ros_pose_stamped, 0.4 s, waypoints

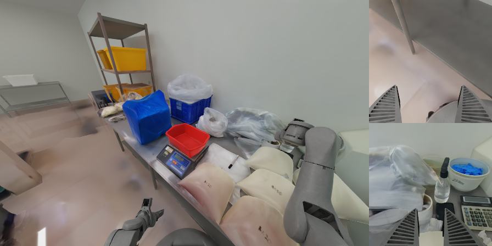R 571 -607 198, 57 -59 -57, -72 -70 0, 49. L 344 232 -226, 51 1 -86, 0 -100 -1, 119. Base. Camera 50 25 623, 86 1 -51, 1 -100 0
right_pose: {position: {x: 0.5713, y: -0.6071, z: 0.1975}, orientation: {x: 0.816, y: -0.346, z: 0.427, w: 0.179}}
right_gripper: {position: 0.0495}
left_pose: {position: {x: 0.3436, y: 0.2321, z: -0.2262}, orientation: {x: -0.964, y: 0.002, z: -0.265, w: 0.004}}
left_gripper: {position: 0.1191}
base: {forward: 0.0000, left: 0.0000, turn_left: 0.000}

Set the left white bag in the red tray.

right_pose: {position: {x: 0.5727, y: -0.6311, z: 0.1693}, orientation: {x: 0.837, y: -0.352, z: 0.386, w: 0.163}}
right_gripper: {position: 0.0502}
left_pose: {position: {x: 0.3436, y: 0.2321, z: -0.2262}, orientation: {x: -0.965, y: 0.002, z: -0.264, w: 0.004}}
